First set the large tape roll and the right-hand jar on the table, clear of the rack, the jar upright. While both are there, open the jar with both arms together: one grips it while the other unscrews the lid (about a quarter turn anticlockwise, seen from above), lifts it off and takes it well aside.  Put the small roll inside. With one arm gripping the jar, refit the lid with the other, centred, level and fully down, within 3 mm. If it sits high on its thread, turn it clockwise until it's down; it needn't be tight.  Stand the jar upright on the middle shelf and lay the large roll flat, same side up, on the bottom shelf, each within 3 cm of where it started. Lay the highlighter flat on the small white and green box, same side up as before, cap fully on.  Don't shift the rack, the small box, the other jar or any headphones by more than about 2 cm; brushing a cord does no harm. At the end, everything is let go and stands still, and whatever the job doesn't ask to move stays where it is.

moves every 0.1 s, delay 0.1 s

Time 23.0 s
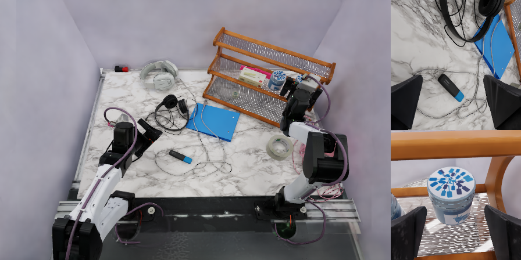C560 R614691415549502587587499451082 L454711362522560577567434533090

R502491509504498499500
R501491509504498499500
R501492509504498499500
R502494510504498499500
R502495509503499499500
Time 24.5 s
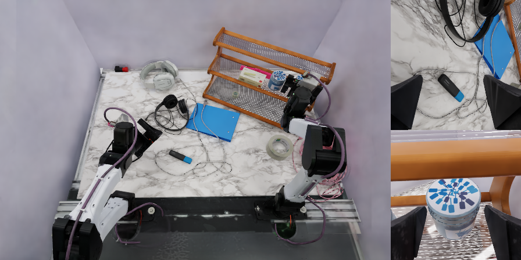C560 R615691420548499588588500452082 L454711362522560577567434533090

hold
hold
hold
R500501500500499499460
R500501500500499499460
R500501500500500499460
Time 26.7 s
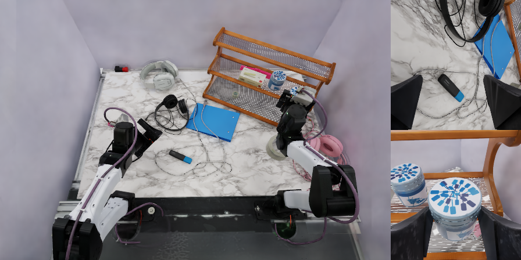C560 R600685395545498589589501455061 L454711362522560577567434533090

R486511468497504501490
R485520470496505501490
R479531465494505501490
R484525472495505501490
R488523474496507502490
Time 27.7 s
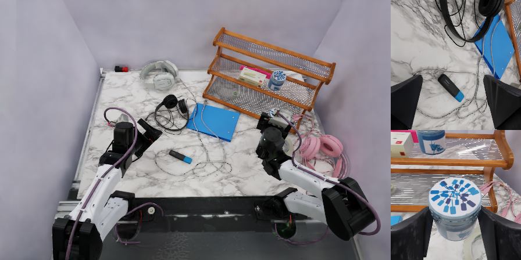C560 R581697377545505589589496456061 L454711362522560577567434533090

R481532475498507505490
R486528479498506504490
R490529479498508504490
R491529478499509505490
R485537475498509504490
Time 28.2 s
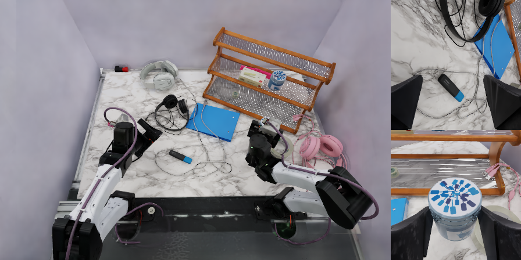C560 R573705372545509589589498455061 L454711362522560577567434533090

R490530479498507502490
R499532483500508500490
R504530489504508500490
R504534490504508500490
R505524490504506500490
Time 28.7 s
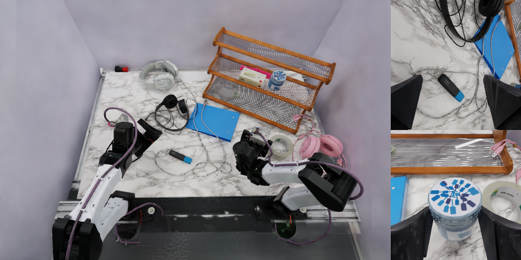C560 R567718367547512588588495453061 L454711362522560577567434533090

R506513493507506503490
R507509494508506504490
R508515493506505501490
R509511493504505500490
R508505494504504500490
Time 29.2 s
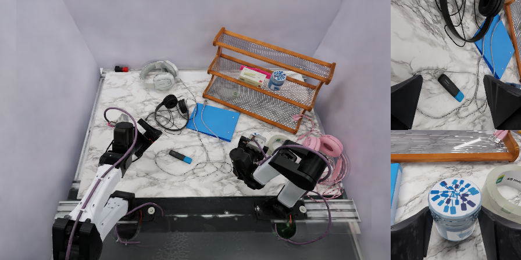C560 R566727367548510587588497452061 L454711362522560577567434533090

R507502494504504501490
R508504493502504499490
R510504492501504498490
R510502492500504497490
R510501492500504497529
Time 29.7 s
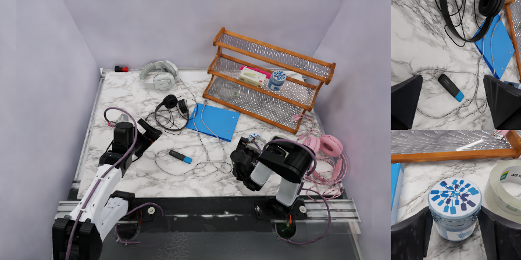C560 R566729367548509587588502452061 L454711362522560577567434533090

R510501491499504497529
R510502491499504496527
R510503491499504496500
R508502492499503497500
R506502495499502498500
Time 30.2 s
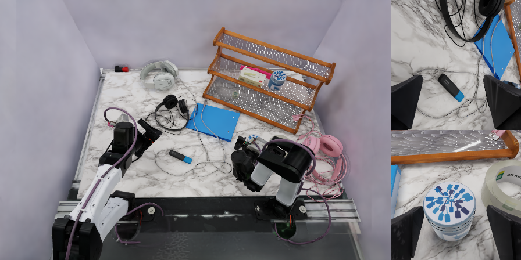C560 R567728366550508586587501450089 L454711362522560577567434533090

R503502497
R499501500
R495500502
R492499505
R490497506
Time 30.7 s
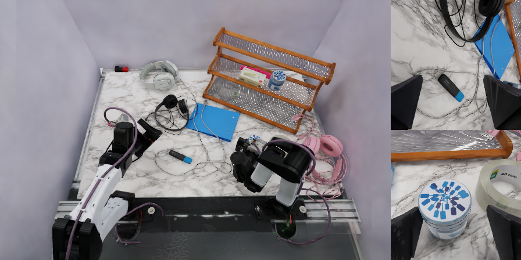C560 R568729365551508586586497449089 L454711362522560577567434533090

R490496507
R492496506
R494496505
R494496505502500503500
R494496505502500503500
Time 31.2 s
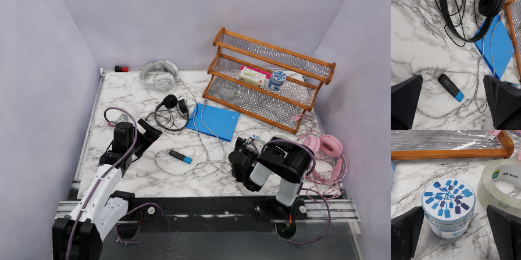C560 R567729365551508585586496449089 L454711362522560577567434533090

R494496505502500503500
R495496504502500503500
R497497503
R498498501
R499499501
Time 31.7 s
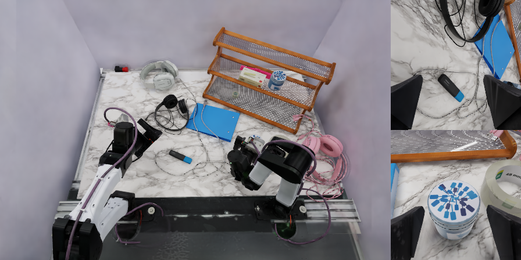C560 R566729366551508585586499449089 L454711362522560577567434533090

hold
hold
hold
R501491499495500503500 L515501498504502503500
R503482499490499505500 L530502497509504506500
R504476498487499508500 L539503496512505508500
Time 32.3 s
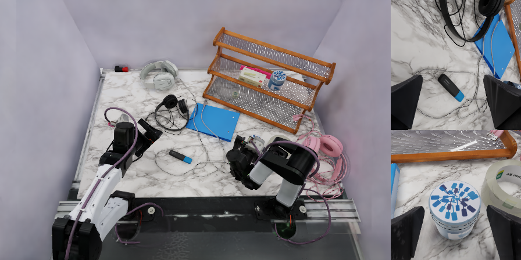C560 R565726367551509585586501448089 L456712361523560577569434531090

R509484494481498506500 L539501499515503508500
R514499489474498501500 L534497504517500508500
R514504487472497500500 L532496507518498508500
R512507487472498502500 L533496507518498508500
R510512487473498504500 L533497507518498508500
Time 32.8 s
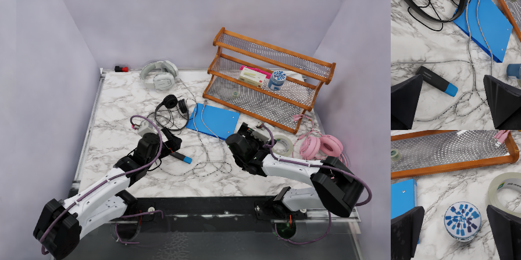C560 R565713369548525584585509448089 L475714357529550581580440509090

R507514489475499505500 L532495507518498507500
R505515490477499507500 L534494507519499507500
R503513492478500509500 L535491506521500507500
R501512494480500510500 L535491506520500507500
R500510495481501511500 L537489505520501507500
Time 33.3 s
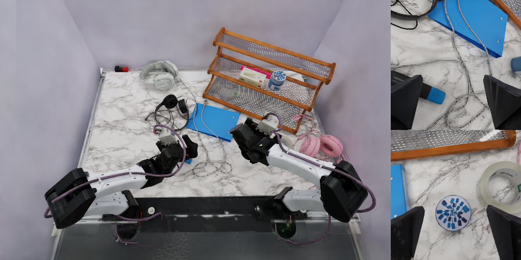C560 R567713367546548575584503446089 L491718356529541587587450494090

R498511495480500511500 L539486505521501506500
R498512495480500511500 L541482506521502505500
R497513496480500511500 L545479505521503504500
R497513495480500511500 L546478505521503504500
R496512495481500511500 L544479504520503504500
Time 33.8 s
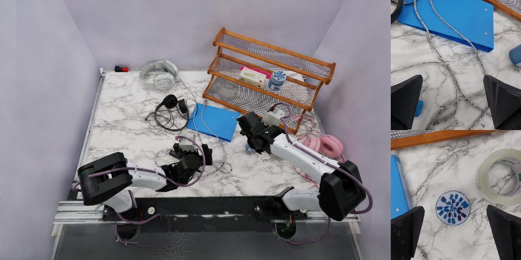C560 R568713367540566563582505443089 L506721355532528590591465479090

R496511495481500512500 L545482502519503505500
R496510495481500512500 L545483500519503506500
R496510495481500512500 L544484500518503505500
R496510495481499512500 L544486498518504506500
R495510495480498512500 L543489498518504506500
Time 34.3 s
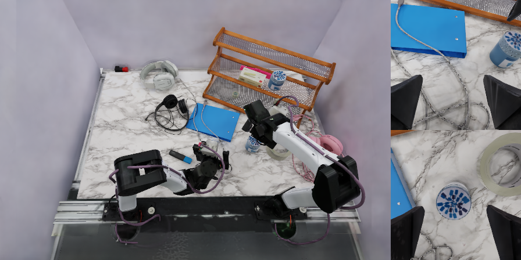C560 R568714367532581549579506439089 L524720354538514591591479465090

R495509495481498512500 L544490498517504507500
R495508495481497512495 L545494498515504506500
R495508493481497512495 L545498498513504505500
R495507493481497511500 L543501498511503504500
R495507494485497509500 L532502498509502503500
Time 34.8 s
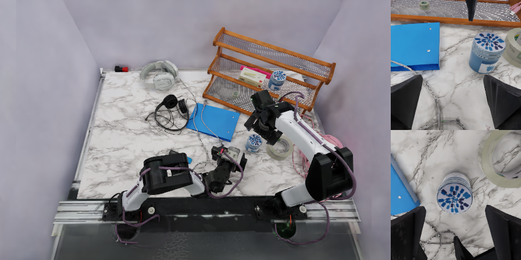C560 R567714368522592533576505435084 L541722354544502590590493457090

R495507493486497508500 L527504498506501502500
R496507493487497508500 L522504498504501501500
R497505495488497507500 L522504499
R497506496490497507500 L519506498
R497506496491497506500 L516506498
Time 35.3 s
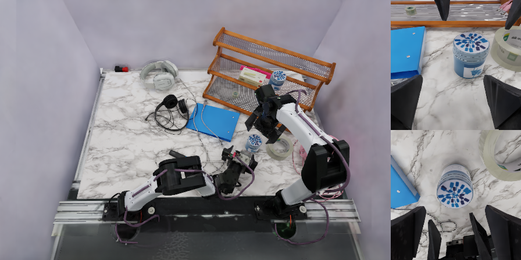C560 R567715367514597522575504434084 L551725354545498589589498455090

R497505496492497505500 L514506497
R497505497492497505500 L513505497
R498505498493497504500 L512505497
R498505497493498504500 L511505497
R499505497493498504500 L510505498
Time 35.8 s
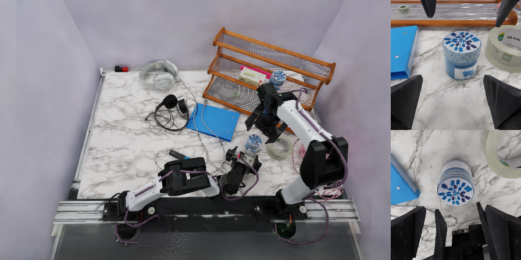C560 R566715367510598517575504434084 L556727354545497589589498454090

R498505498488498508500 L507504498
R498505498483499512500 L505503497
R498505498484499511500 L503503497
R497506494488498509500 L503503497
R495504490492496506500 L503503497
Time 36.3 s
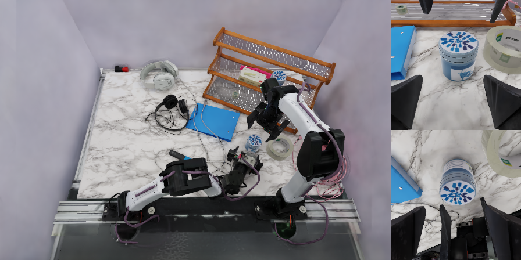C560 R567715369503600507573503431084 L557727354545497589589497455090

R495502492494496505500 L503503497
R497503494495497504500 L503503497
R497503495496497503500 L502502498
R499503497497498502500 L500502499
R500503499498499501500
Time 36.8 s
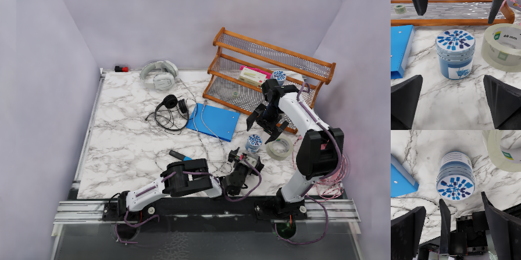C560 R566715367500600503574502433084 L558728353546497589589499454090

R500502500
hold
hold
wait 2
R500509499 L507504511
R499516499 L512507519
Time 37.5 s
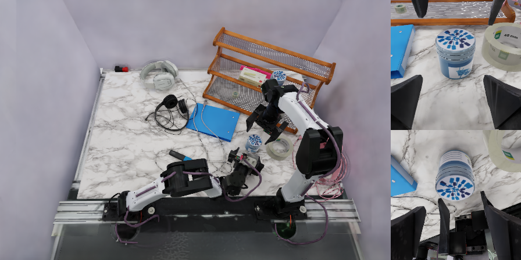C560 R565716366499600501575502433084 L558728353546497589589499454090

R499518499 L512507521
R499521497500501499500 L510510522
R499520499 L507509523499501500500
R499520499 L509507521
R499518499 L509507518
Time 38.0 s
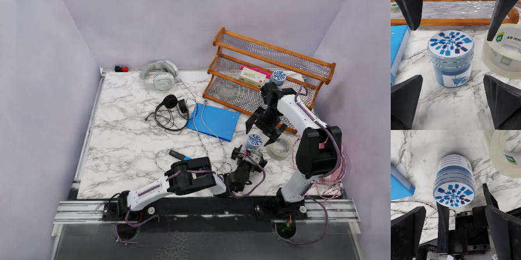C560 R565720366499600501575502433084 L562731359544497590590499456090

R499515500 L507504513499503499500
R499514499500502499494 L506504511499503499493
R500514499500502499494 L505504510499503499493
R500516498 L505505511499502498495
R500516498 L505506512
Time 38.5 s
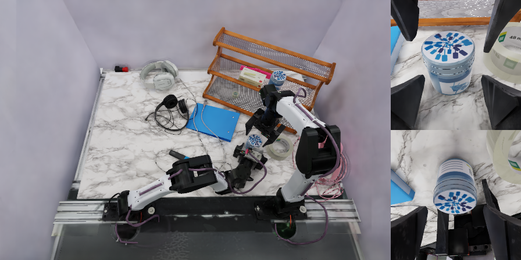C560 R565723366498600502575503433079 L564733362546498589589500454083

R500516498 L504507513
R500514498 L503504511
R500511498 L502502509
R500509498 L501499507499501497500
R500508497 L502498506499501497500
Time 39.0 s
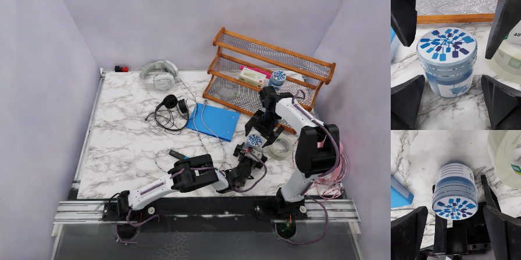C560 R565725367498600502575503433079 L565736364546498589589501454083

R500508497 L501498506499501497500
R500508496 L501498506499501497500
R500507497 L501499506
R500505499 L500499504
hold
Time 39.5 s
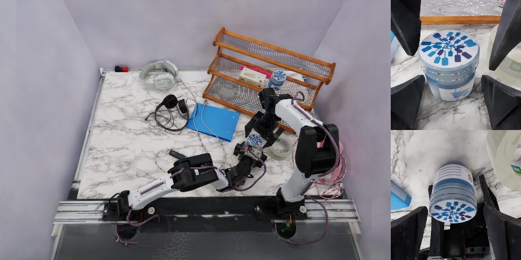C560 R565727366499600501574502433079 L565735365546498589589499454083

hold
hold
hold
hold
hold
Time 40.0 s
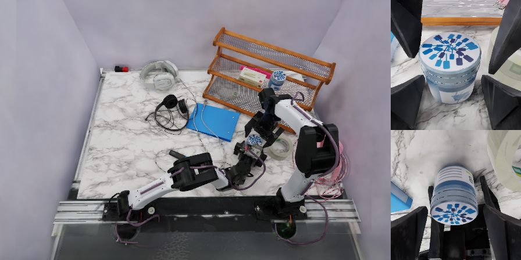C560 R565727366499600502573502432079 L565735365546498589589498454083

R500500499499499500460 L500500499501500500460
R500500499499499500460 L500500499501500500460
R500499499500499500460 L500500499501500500460
R500499499500499500460 L500500499500500500460
R500499499500499500460 L500500499500500500460
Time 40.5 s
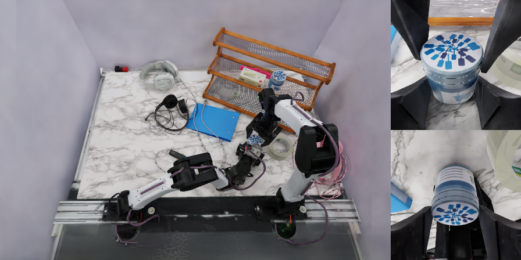C560 R565727366499600502573502432063 L565735365546498589589498454061

R500499499500499500460 L500500500500500500460
R500499500500491500490
R499499500500483499490
R499499500500475499490
R499499500499469499490
R499499501499467499490
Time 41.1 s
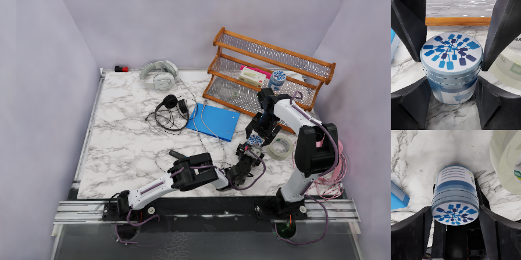C560 R565727366500600502580502440063 L565735365546498589589498454061

R498499500499465499490
R498500500499465499490
R498500500500466499490
R498500500499466499490
R498500500499467499490
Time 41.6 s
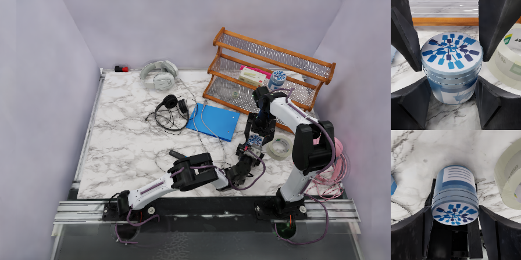C560 R565727366500600502596500473063 L565735365546498589589497454061

R498500500499467499490
R498500500499467500490
R497500500499467500490
R497500500499467500490
R497500500499467500490
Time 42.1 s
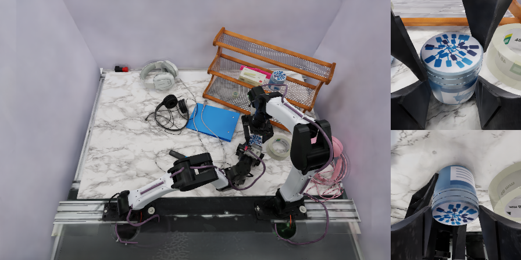C560 R565727366501600502600499509063 L565735365546498589589498454061

R497500500498467500490
R497500500498467500490
R496500499498467500490
R496500499498468500490
R496500499499468501490
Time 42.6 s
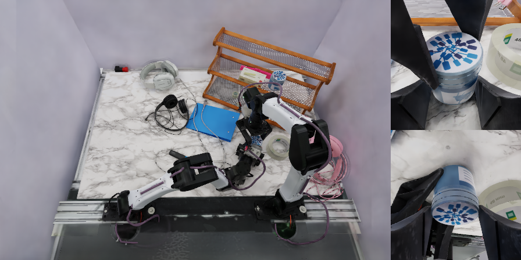C560 R564727366502600502590497544063 L565735365546498589589498454061

R497500499499476501490
R497500499499484502490
R497500500499492502490
R497500500500495502490
R497500500500497502490
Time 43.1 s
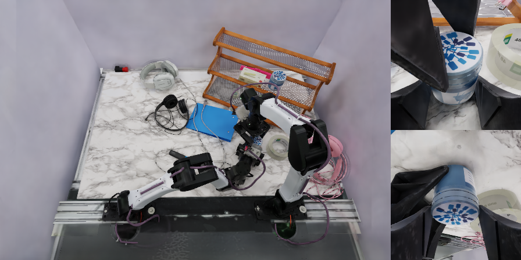C560 R564727366502600501578498563063 L565735365546498589589498454061

R497500500500498502490
R498500500
hold
hold
hold
